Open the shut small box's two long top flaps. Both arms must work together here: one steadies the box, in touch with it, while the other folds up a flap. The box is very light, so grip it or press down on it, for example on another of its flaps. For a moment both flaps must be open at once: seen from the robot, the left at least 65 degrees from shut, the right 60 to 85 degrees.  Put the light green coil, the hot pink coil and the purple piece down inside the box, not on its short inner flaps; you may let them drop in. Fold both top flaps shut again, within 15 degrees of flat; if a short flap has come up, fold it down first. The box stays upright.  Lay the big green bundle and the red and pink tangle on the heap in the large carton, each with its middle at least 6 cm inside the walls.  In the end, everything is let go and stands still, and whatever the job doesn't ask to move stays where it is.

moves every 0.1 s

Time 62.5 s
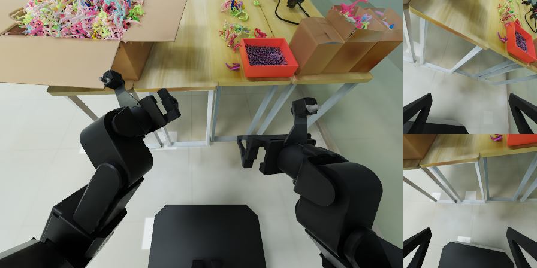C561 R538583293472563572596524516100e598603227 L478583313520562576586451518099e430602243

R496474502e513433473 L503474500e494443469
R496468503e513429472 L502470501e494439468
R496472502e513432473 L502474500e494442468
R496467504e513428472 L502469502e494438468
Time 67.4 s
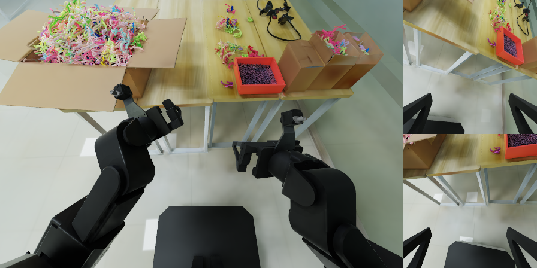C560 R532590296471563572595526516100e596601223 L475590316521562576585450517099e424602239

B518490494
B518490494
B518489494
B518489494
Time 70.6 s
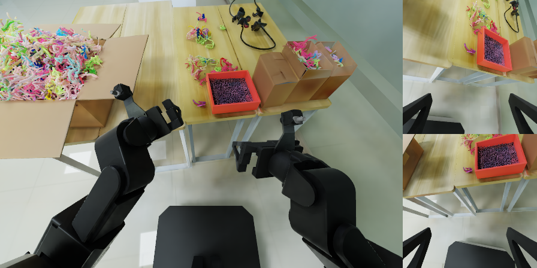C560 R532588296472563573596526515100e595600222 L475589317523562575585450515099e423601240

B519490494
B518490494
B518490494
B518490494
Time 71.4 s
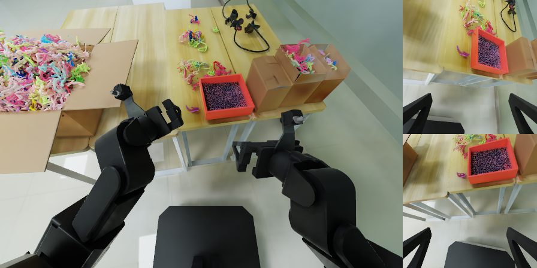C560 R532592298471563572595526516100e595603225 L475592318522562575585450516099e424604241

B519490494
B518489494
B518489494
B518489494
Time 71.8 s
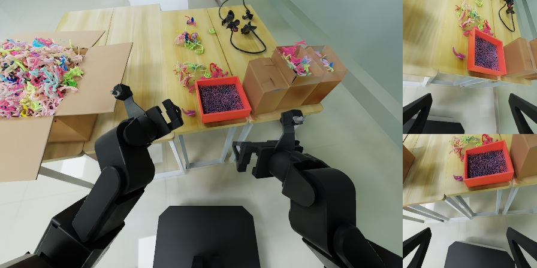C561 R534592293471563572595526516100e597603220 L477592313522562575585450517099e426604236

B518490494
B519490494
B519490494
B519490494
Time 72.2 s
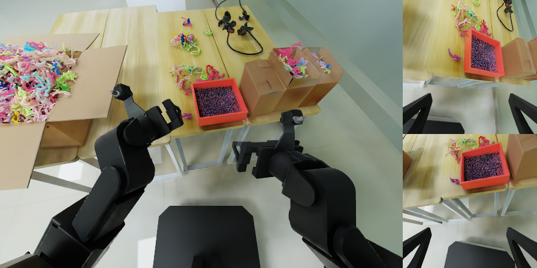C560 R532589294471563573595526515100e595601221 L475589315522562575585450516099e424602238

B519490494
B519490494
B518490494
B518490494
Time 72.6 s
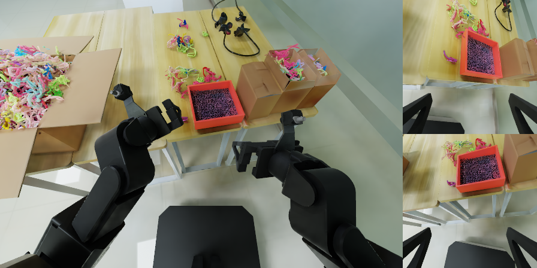C561 R536589298471563572595526516100e599601224 L478589318522562575585450517099e428602241

B518490494
B518490493
B519490494
B519490494
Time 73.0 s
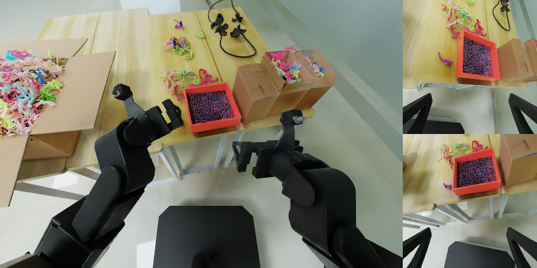C561 R526590294471563572595526516100e589602221 L468590315521562576585450517099e418603237

B519490494
B519490494
B519490494
B518490494
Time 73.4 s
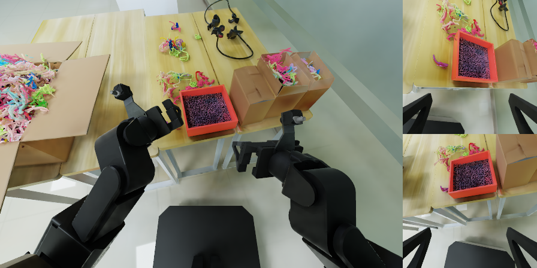C561 R533594293471563572595526516100e596606220 L475594313521562575585450517099e424607236

B518490494
B518490494
B518490494
B519490494
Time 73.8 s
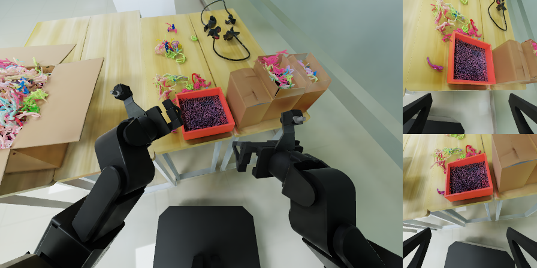C561 R533589294472563573595526515100e595601221 L475589316523562575585450515099e424602239

B519490494
B519490493
B519490494
B519490494
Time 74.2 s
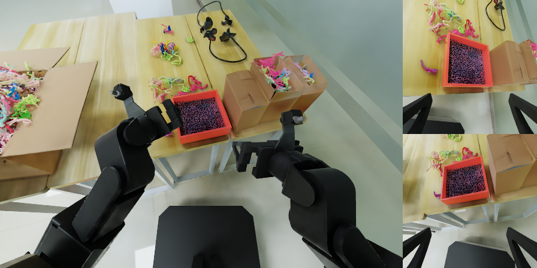C560 R533590294471563573595526516100e595601220 L475590314522562575585450516099e424602237

B518490494
B518490494
B518490494
B518490494
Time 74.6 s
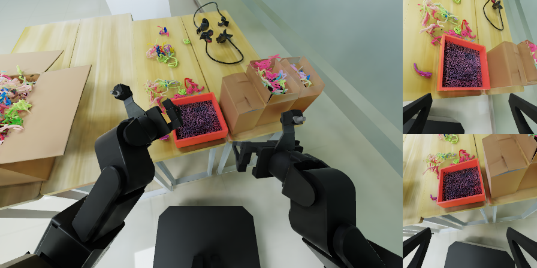C561 R532590295471563572595526516100e595602222 L474591315521562576585450517099e423603238

B519490494
B519490494
B519490494
B519490494
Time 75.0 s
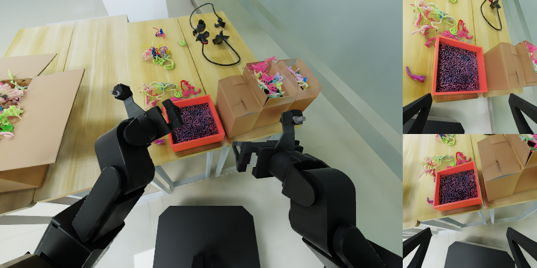C560 R532590293471563572595526516100e595601220 L474590314522562575585450516099e423602236

B519490494
B519490493
B519490494
B518490494
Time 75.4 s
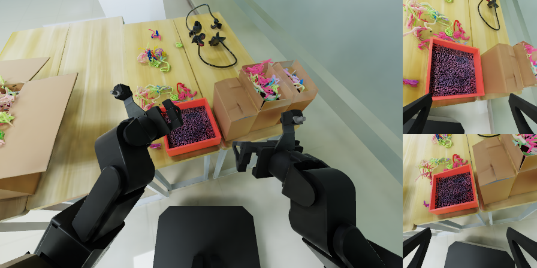C560 R534587297471563572595526516100e597598224 L477587318522562575585450516099e426599241

B518490494
B518490494
B518490494
B519490494
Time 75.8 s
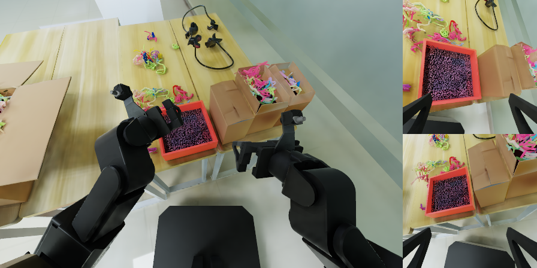C561 R528588292471563572595526516100e591599219 L471588313522562575585450517099e420600235

B519490494
B519490494
B519490494
B519490494
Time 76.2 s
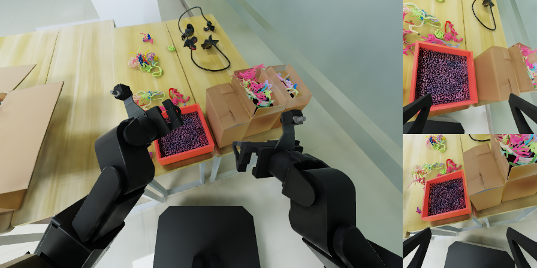C560 R536590299471563572595526516100e599602226 L478590320521562575585450517099e427602242

B519490494
B518490494
B518490494
B518490494
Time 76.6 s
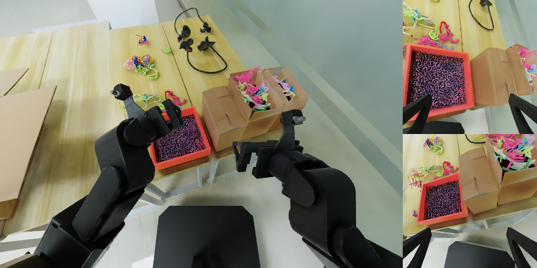C560 R537593294471563573595526516100e600604220 L479593315522562575585450516099e428605238

B519490493
B519490493
B519490494
B519490494
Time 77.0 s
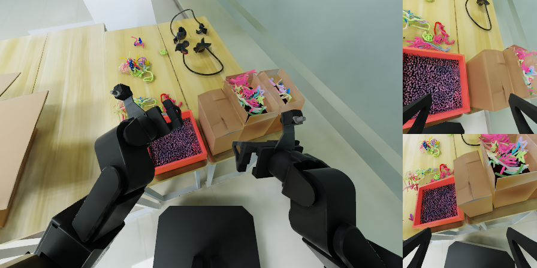C560 R533590294471563572595526516100e597601221 L476590315521562576585450517099e425602237

B519490494
B519490494
B519490494
B518490494
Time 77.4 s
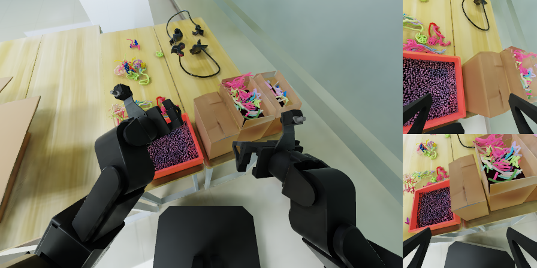C561 R534591293471563572595526516100e597603220 L477591314522562575585450517099e426604236

B518490494
B518490494
B519490494
B519490494
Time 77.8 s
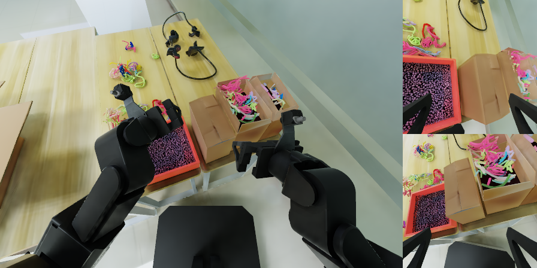C560 R532591295471563572595526516100e595602223 L474591316521562576585450517099e424603238

B515493496
B510495497
B506497498
hold
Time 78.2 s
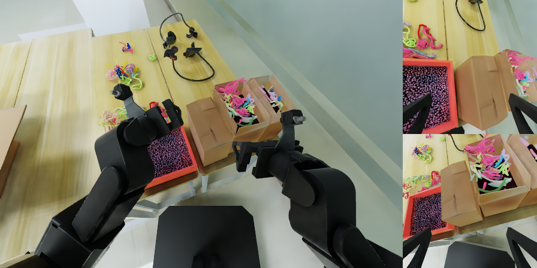C560 R529586296471563572595526516100e593597223 L472586316521562576585450517099e421598239

hold
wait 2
R496502504499498502495 L507502507498500500493
R492504508497497503495 L513505514496500500493
R490507515496496503486 L523509529493500501482
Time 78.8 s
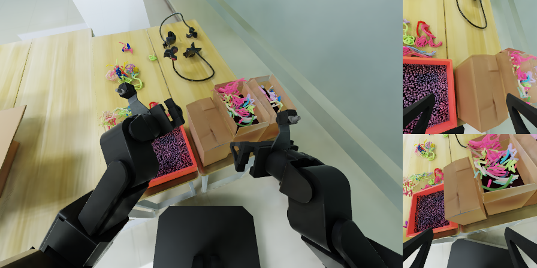C560 R526588297465564568593530519092e593597225 L474588319521566572585451519089e424598244

R485508521495494505490 L530511537490501502486
R482511525494494506479 L535514544489501502476
R479513529493493507485 L537516546488501503483e527483559
R479514529493493507479 L539520544486501503474e527479558
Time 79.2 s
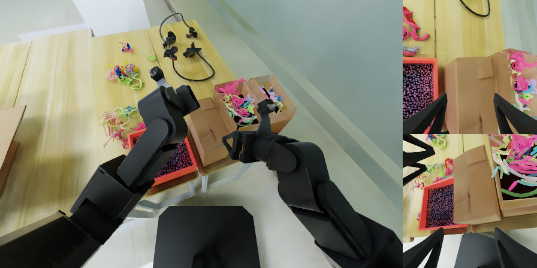C560 R519593304451567556587541526064e592597234 L487593335522576561586455526056e435595263

R478513529493494508488 L537518546487502504484
R480511525494495507484 L533517541487501503480
R483509523495496506492 L530517535488500503489
R486505516496497505491 L520512527492500502488e516479530
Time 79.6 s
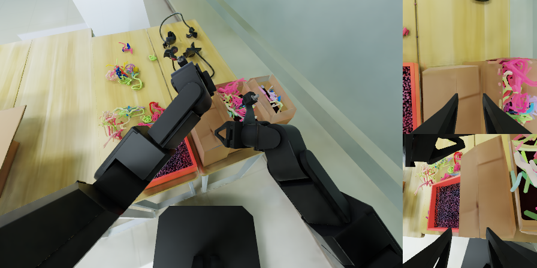C560 R512599312441567545581551529044e590597241 L500599349522586547587461531030e445588279

R489503513497499503500 L514509519494500501495e508480525
R491499507499499503500 L502502512498500504500
R493496506 L499502505
R496495503
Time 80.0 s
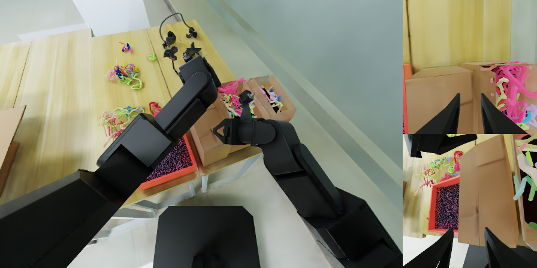C560 R511600313440567543580552529041e589597243 L503601352521587544587463532026e447583285

R495495503
R495495503
R495495503
R496496502 L500499502
R498497501 L499498502
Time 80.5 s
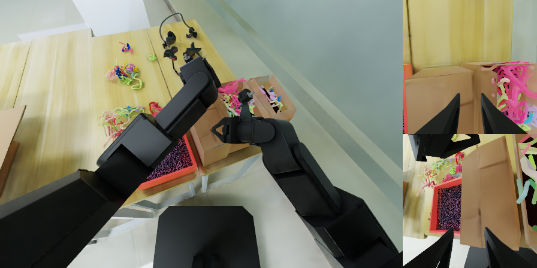C560 R510599314439567543579553529041e588598243 L503601353520588544588464532026e447583285

R499498501 L500498501
hold
hold
hold
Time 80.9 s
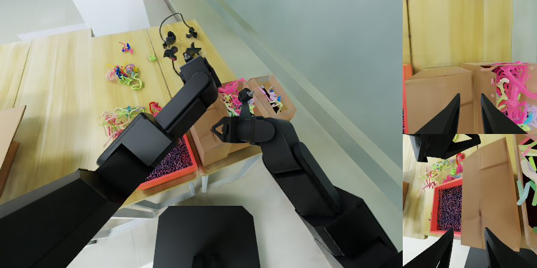C560 R510599314439566544579553529041e588598243 L503601353520588544588464532026e447583285

hold
R499509500499500500500 L503507502497501500500
R498519500498499500500 L506515505494502501500
R498525498497499500500 L506520505492501501500
R499525496497500500500 L508518504493501501500e504490510
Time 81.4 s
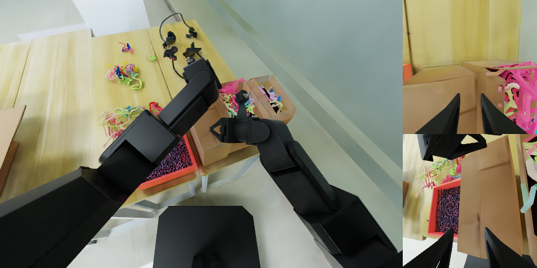C560 R508603316438565543578554531041e588598243 L504607354520591536589468532026e448582286

R500523493496500500500 L506513502496501499500e499492508
R501519492496500499500 L499508503
R501515494 L497509498
R501513494 L498511495
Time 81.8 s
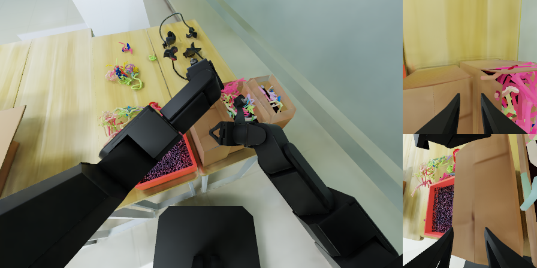C560 R508607316438566543578554530041e588598241 L506608355519591537589468532026e449580288

R501512493 L499511493
R501511493 L500513490e496502497
R501510493 L500512490497499500500e496502497
R501510493 L498508494
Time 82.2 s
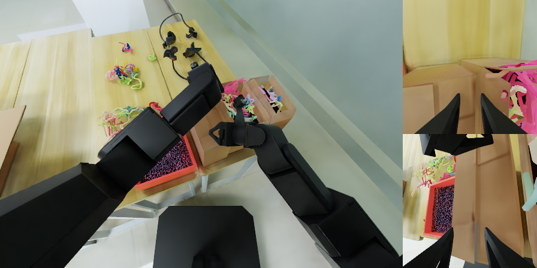C560 R508607316438565543578554531041e588598241 L506611354519591536589469532026e448580288

R502510493 L499504497
R501510493 L500504496
R501509494 L500504496
R501505496 L500504496
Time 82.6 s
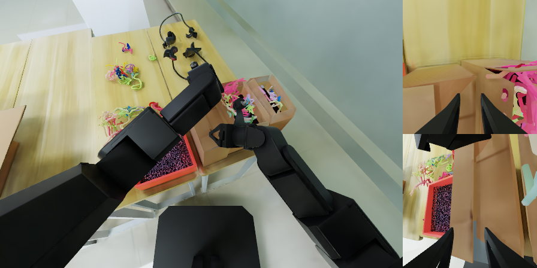C560 R508609315438566542578554530040e588598240 L506611354519591536589469532026e448580288

R501503497 L500504496
R501503497 L500504496
R501503498 L500502498
R501503498
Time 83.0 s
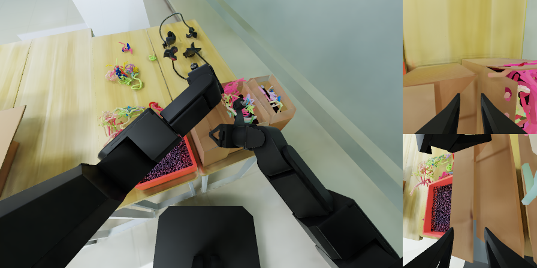C560 R508609315438566542578555530040e587598240 L506611354519592536589469533026e448581288

R501503498
R501503498
R501503498
R501502498
R501502498
R501502498
R501502498
R501502498
R501499498 L500501498
R501496499 L500502498
R496497497 L500502498
R492498496 L500502498
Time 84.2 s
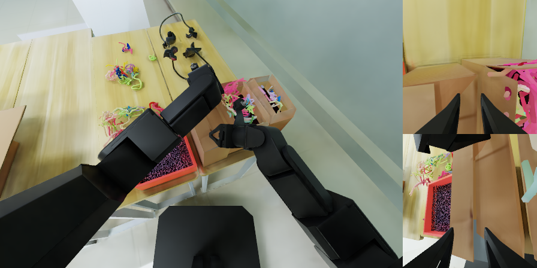C560 R508609315439567542579555528040e587599240 L506611353519591536589469532026e448581287

R487498495 L500502499
R482498493 L500502499
R483498492 L500502499
R488498494 L500502499e497498502
